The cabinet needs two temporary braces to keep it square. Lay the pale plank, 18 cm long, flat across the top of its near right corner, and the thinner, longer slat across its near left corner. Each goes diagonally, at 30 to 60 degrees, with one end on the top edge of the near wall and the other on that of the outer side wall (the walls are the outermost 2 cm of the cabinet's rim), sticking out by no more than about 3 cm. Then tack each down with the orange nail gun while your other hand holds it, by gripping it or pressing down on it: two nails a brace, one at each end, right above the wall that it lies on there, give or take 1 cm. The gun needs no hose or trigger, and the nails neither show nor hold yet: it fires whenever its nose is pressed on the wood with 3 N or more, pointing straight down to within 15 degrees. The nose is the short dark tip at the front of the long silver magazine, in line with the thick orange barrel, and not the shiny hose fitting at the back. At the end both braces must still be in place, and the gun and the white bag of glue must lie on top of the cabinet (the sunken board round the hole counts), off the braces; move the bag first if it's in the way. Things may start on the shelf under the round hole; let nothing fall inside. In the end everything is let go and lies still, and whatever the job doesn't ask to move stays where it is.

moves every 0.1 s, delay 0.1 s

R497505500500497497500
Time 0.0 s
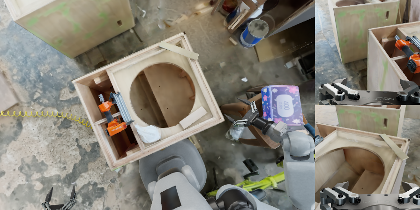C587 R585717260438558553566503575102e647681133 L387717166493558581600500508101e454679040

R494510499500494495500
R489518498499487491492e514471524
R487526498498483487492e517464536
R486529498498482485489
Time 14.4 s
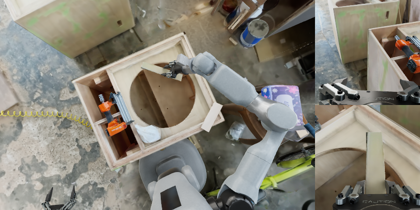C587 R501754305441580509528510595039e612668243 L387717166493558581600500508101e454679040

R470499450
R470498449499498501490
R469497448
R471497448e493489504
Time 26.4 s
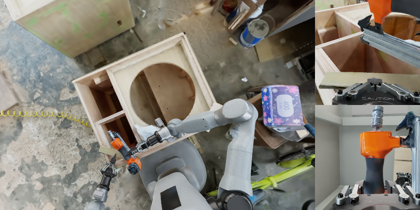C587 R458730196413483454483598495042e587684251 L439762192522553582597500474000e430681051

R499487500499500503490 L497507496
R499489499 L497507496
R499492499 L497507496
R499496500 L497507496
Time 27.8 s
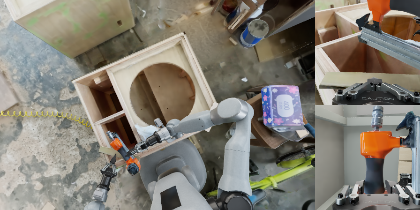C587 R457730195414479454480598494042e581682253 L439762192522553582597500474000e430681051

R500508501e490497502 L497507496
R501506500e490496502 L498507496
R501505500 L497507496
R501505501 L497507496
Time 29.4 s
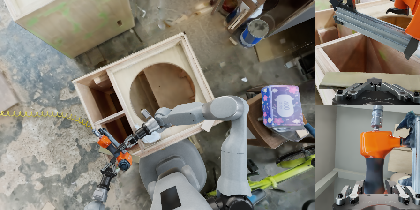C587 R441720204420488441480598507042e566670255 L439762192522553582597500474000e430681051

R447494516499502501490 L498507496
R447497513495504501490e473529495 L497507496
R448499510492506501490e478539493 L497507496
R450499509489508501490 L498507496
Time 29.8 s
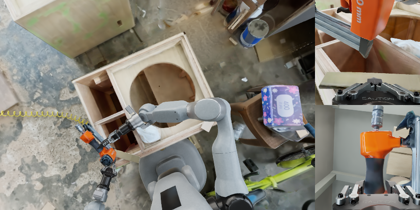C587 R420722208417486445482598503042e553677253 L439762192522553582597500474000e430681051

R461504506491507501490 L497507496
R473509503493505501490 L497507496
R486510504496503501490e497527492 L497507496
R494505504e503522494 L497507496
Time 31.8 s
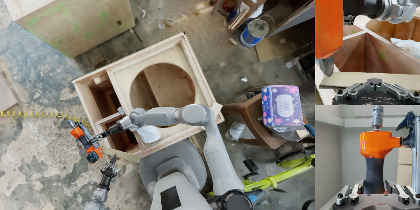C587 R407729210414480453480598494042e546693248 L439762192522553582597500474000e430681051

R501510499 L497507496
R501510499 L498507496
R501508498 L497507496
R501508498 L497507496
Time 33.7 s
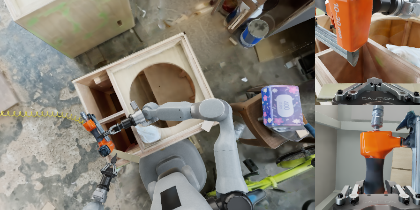C587 R428725222411485457482598502042e567684253 L445755196527552581594503466000e425680054

R547480527502505503490 L555500520507518504500
R547480527501506503490 L555501519506518504500
R547481528500507503490 L556500518506519505500
R547481527500507503490 L556502516505519505500
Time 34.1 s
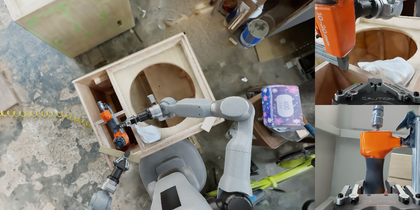C587 R449723234408486465483598507042e587677252 L467754206545545577581515444000e411684068

R547482527500508503490e543481489 L556504513505519505500
R547482527500509503490e542482487 L559501516506518504500e524583509
R548484526499509503490 L556498518506516504500
R548484525499510504490 L554498517506517505500
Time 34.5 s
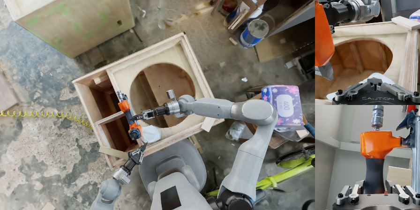C587 R469722245404486476484598509042e605672246 L491755211560544566562527426000e411705080

R548485524499510504490 L555498516506517505500
R549485523499510504490 L554499516506516506500
R550485522499511503490 L555498514506516506500
R551486520499511503490 L555498514506516506500e521541552
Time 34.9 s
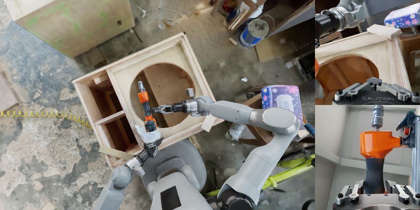C587 R490721255401486492485598511042e622669236 L514753218572545554539539416000e418726098

R551486517499511504490 L554498513505516506500e523536555
R551487516499511505490 L554498514505516506500
R552488514499511504490 L554498513506516507500
R553490513499512504490 L555499512506516508500
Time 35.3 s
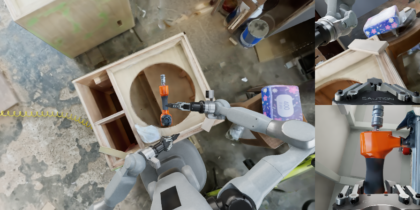C587 R513721261402484508485598512042e636667222 L536752223578548540514549414000e427738123

R554490511499512504490 L555499511506516508500
R554490510500512504490 L554499511505516508500e531506564
R554491509499512504490 L550501510505514508500e531501558
R554491509499512503490 L546501510505512507500
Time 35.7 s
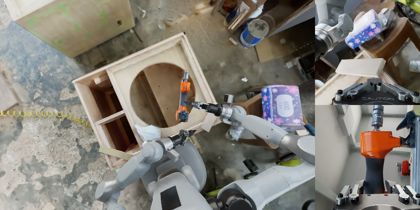C587 R536721265405483525486598513042e647665206 L559751228580554526488557419000e437741147

R555491508500512503490 L533513507502508505500
R556491509500513504490 L522522506501503502500
R556493508500513503490e513502456 L509523503
R557493508500513503490e511504453 L503516499e495497502
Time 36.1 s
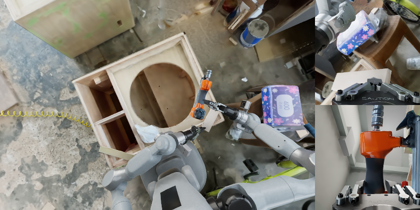C587 R559721268411482542487598514042e652664190 L569757230579557522480558421000e443740157

R557491508501513503490 L498511500e491494503
R557489507501513503490 L495512499
R557490507501513503490 L495510499
R557489507501513503490 L496509498
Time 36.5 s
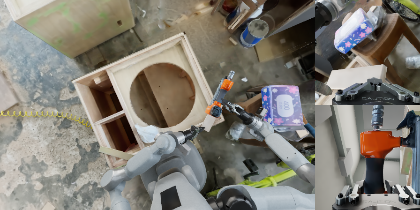C587 R582722269420483558489598515042e655665174 L568760230579557523480559422000e441739157

R547494506501511503490e501509471 L497507499
R538499505502509503490e500514477 L497507499e494495504
R519503504502505502490 L497506499e493494506
R507504503502502502490 L497507499
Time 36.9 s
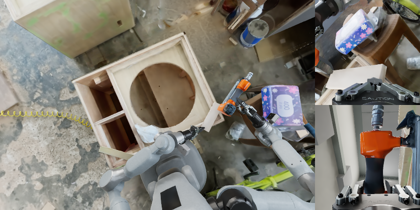C587 R597725270428483567491598515042e656667166 L568760230580556523481559422000e440739157

R501497503502500503490 L497507499
R501492503502500502490e500507496 L497506499
R501489503502501502490e500506493 L498506499
R501490504502501503490 L498506499
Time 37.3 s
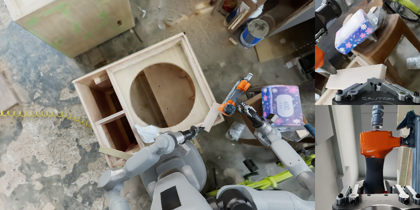C587 R597728270427484567491599515042e656669167 L568760230580556523481559422000e440738158

R500488504503500503490 L498506499
R500488503503500503490 L498506499
R502493503 L498506499
R501495502 L498506499
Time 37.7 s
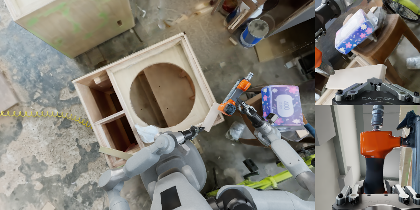C587 R597725271428481566489598516042e656669167 L568760230580556523481559422000e440738158

R501497501 L498506499
R500498500 L498506499
L498506499
L498506499
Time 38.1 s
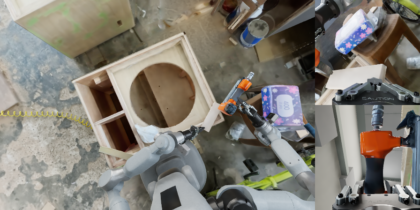C587 R597725271428480566488598517042e656670167 L568760230580556523481559422000e440738158

L498506499
R499505502 L498506499
R499510504 L498506499
R499511502e499511497 L498506499
R500509500e499512491 L498506499
R501508500 L498506499
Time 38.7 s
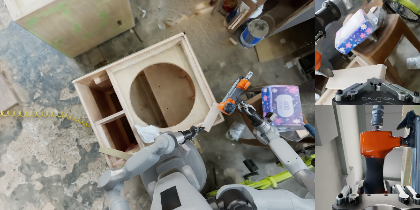C587 R597727272428479566488598518042e655673168 L568760230580556523481559422000e440738158

R500509500 L498506499
R499508500 L498506499
R499507500e500504495 L498506499
R499507499e500503494 L498506499
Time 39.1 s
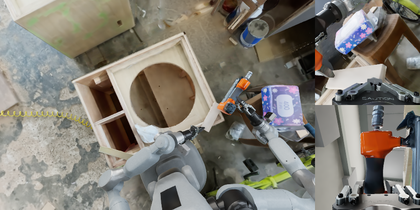C587 R597727272428477566486597519042e655675167 L568760230580556523481559422000e440738158

R500507499 L498506499
R500507499 L498506499
R500507499 L498506499
R500507499 L498506499
R500506499 L498506499
R500506499 L498506499
R500496499 L498506499
R500487499 L498506499
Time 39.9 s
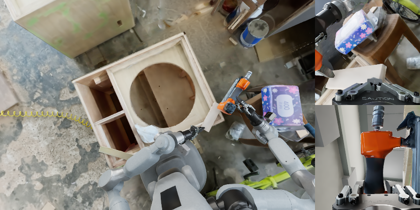C587 R597728273428479566488598518042e655675164 L568760230580556523481559422000e440738158

R493480485 L498506499
R484473473503499504490 L498506499
R477474463503498505490e496495463 L498506499
R476479458502499504490e494494460 L498506499
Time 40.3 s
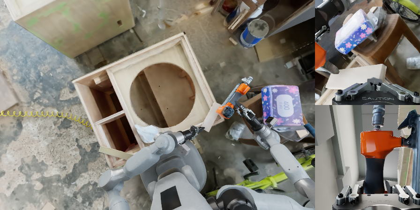C587 R592724263427482566490598517042e654670155 L568760230580556523481559422000e440738158

R478483458501500503490 L498506499
R478481460501499503490 L498506499
R483487471501499503490 L498506499
R489495482501499503490e494504483 L498506499
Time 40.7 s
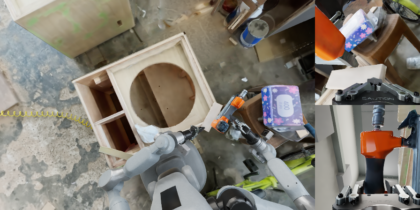C587 R586723248427483566491598515042e652667143 L568760230580556523481559422000e440738158

R494499492502499503490e496512489 L498506499
R497499499502500503490 L498506499
R499495502502500503490 L498506499
R499492501502500503490 L498506499
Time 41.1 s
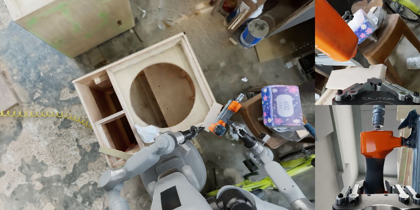C587 R584727244427484566491599514042e651670139 L568760230580556523481559422000e440738158

R498490501502500503490 L498506499
R498489501502500503490 L498506499
R498489501502500503490 L498506499
R498489501502499503490 L498506499
R499490500502499503490 L498506499
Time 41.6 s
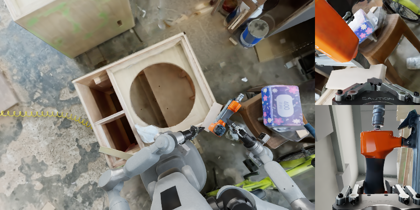C587 R584726244427482566490598515042e651670140 L568760230580556523481559422000e440738158

R499494501 L498506499
R499496501 L498506499
R499498500 L498506499
L498506499
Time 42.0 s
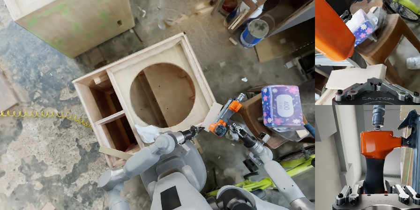C587 R584724245427481565488598516042e651670140 L568760230580556523481559422000e440738158

L498506499
L498506499
L498506499
R502505500 L498506499
R504509501 L498506499
R504511501 L498506499
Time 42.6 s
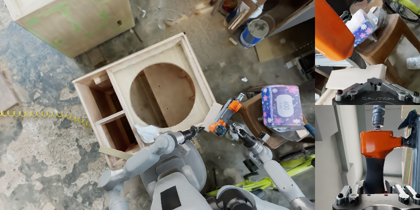C587 R584725245427480565488598516042e651671140 L568760230580556523481559422000e440738158

R503509501e497510495 L498506499
R502507500e497510493 L498506499
R502507501 L498506499
R501508500 L498506499
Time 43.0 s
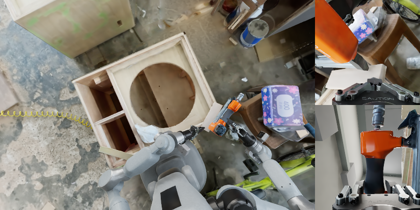C587 R585727245427479565487598517042e651674140 L568760230580556523481559422000e440738158

R501508500 L498506499
R501506500 L498506499
R501506500 L498506499
R501506500 L498506499
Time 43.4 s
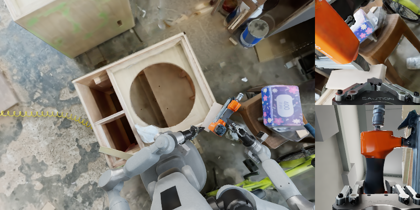C587 R585728245427479565486598517042e650676140 L568760230580556523481559422000e440738158

R501506500 L498506499
R501506500 L498506499
R501506500 L498506499
R501506500 L498506499
R501505500 L497506499
R501505500 L498506499
R501504500 L498506499
R501504500 L500498500
R500504499 L504491501
R500493499 L495481499499499500500
R499482500 L485471496499499498500
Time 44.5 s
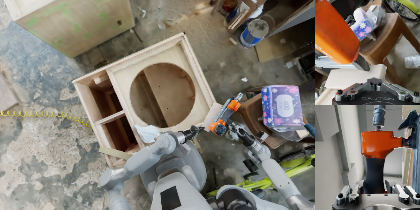C587 R585728245427480565488598516042e651674140 L568758229579558522480557420000e438738157

R482477502500497496490 L466478493498496496500
R464473506501494495490 L453488490496494495500
R446475508502491494490 L447494487495493496500e464493457
R440481509502490492490 L448491487495493496500
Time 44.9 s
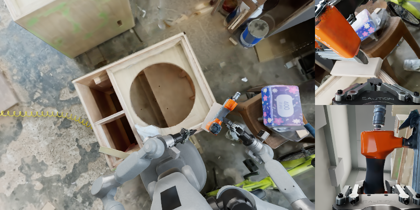C587 R574726248421492561500599513042e652669142 L549753226580555525490552415000e428735146

R438486508502489491490 L448491486495493496500
R437487508503489491490 L447491487495493497500
R437490507503489490490 L448491486495493497500
R437490507502489490490e506508535 L448491485495492497500e481484451
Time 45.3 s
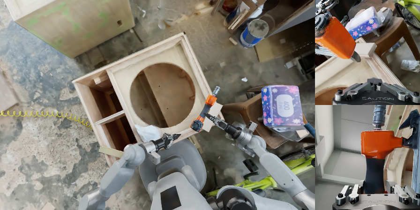C587 R551729252414510550519597514042e654668154 L527751220579554528501544410000e416729127

R436491506502489489490e504508542 L448491485495492497514e484482451
R435491505503489489490 L448489485495492497506
R435491502503489490490 L447490486495491498510
R436493501503489489490 L448491485495491498506
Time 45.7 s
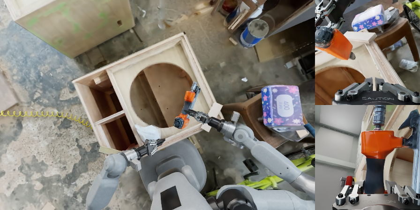C587 R528733255412529538538591518042e654669175 L504748213578554533515535408007e408718107

R436495499503489488490 L449490484495491498519
R435495499504489489490 L448490484495490498515e490457458
R435495497504490488490 L448490483495490498523e492450460
R437497496503490487490 L448490483495490498516
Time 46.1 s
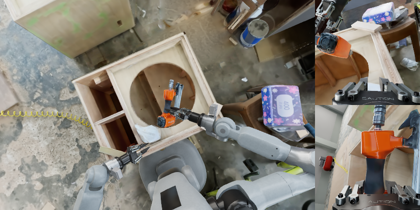C587 R505738257417548529555580525042e644664208 L483745205575554538529526408029e402695091

R437497494503490487490 L447491483495489499523
R437498497504490487490 L451494483495491499516
R461494500503494494490 L469496490496495501510e489398523
R461494500503495494490 L464498488495493501516
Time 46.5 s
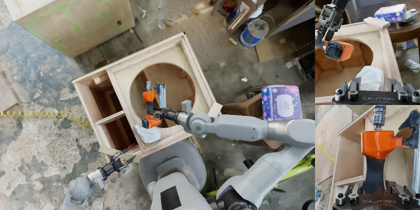C587 R484741254425563520565568533042e620654236 L464742198571556544540520411052e398656088

R450502499503495488490 L456493481496490498515
R435498493503492487490 L444495477494488500523
R436497494503492487490e421496531 L446494477494487499516
R439499495502493486490e423506522 L446493477495487499523
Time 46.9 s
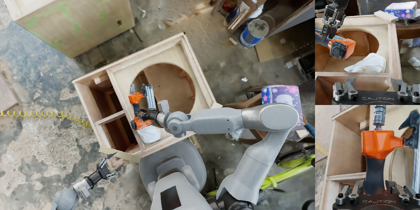C587 R465746252440579516577550540042e592649249 L446738190566556550554512416077e403629093

R437501492500495486490 L446493476496487498516e517480488
R437502488499496485490 L447492476496487499518e515488483
R439502488498496485490e420534502 L447492476496487499511
R445503488496497486490e432554496 L448490476497487499507
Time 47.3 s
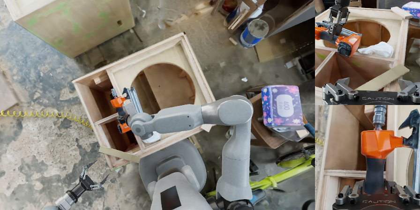C587 R444751246463592512584528546042e559655253 L425735179558558557567505426099e410621089

R449505486494499488490 L447491475497487499500e512496485
R464513490496500492490 L455492478497489500500e510502480
R478520495498500497490e473535489 L461494483498490500500
R493519501e492535494 L474495489499493499500
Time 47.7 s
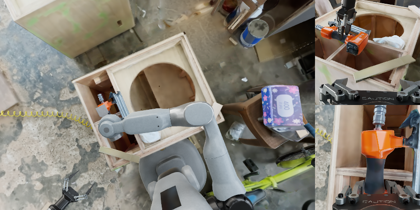C587 R430758242476597507587518546042e539671250 L408732169550560562578500437100e414619084

R496514498 L482497493500495500500e504508484
R495501497 L492498498e504509485
R494495498 L497499501
R495493499
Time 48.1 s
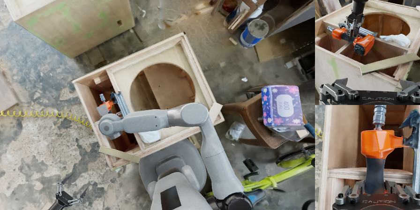C587 R430763242477597507588518545042e537678248 L403731167548560564580500440100e415620081

R495493498
R495493498 L499499502
R495493498
R496495499
R498497499
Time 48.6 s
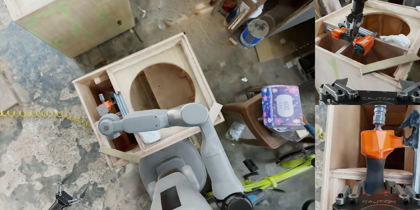C587 R429762242476597506587519545042e537678248 L403731167548560564580500440100e415620081

R499498499
hold
hold
hold
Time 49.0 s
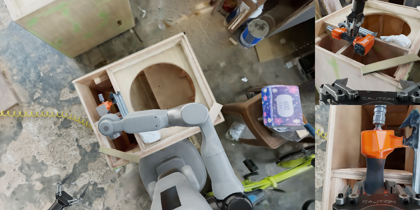C587 R429762242476597506587519546042e537678248 L403731168547560564580500441100e415620081

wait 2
R499503500498500498490
R499506500496500497490
R500506502497500498490
R502506503e499515497
R501505501499501499517e500514498
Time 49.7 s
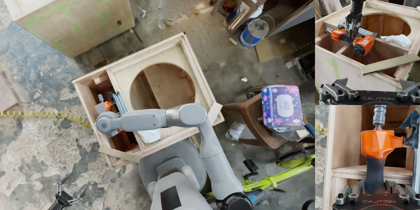C587 R428763242478597503587518546042e535679248 L403731168547560564580500441100e415620081

R501504499499501499517
R501502500500500499515
R505508499499500498505
R506510499
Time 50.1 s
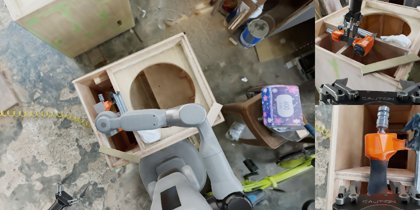C587 R427761242476597502587520546058e535681247 L403731168547560564580500441100e415620081

R506510499
R505508499
R503504499
R502502500
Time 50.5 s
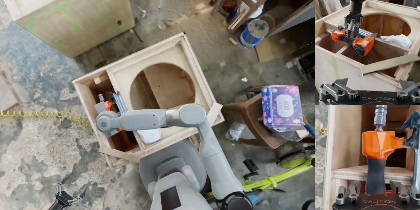C587 R428763242478598502587519545058e535681247 L403731168547560564580500441100e415620081

R501502500
hold
hold
hold
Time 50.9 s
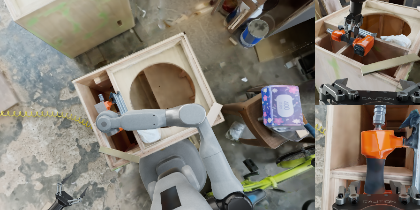C587 R428763242478598502587519545058e536681247 L403731168547560564580500441100e415620081

hold
R502491500
R504481499
R504469501502500501500
R505463501503500502500
R498474503509498505510
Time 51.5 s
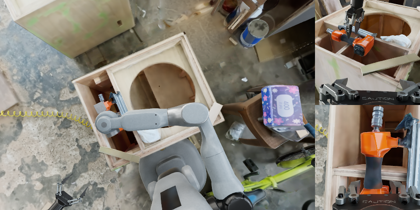C587 R431754242478598503587518545058e538678249 L403731168547560564580500441100e415620081

R492488506514496508509
R490494502516494509526
R490491504518494510521
R493481492508497507528
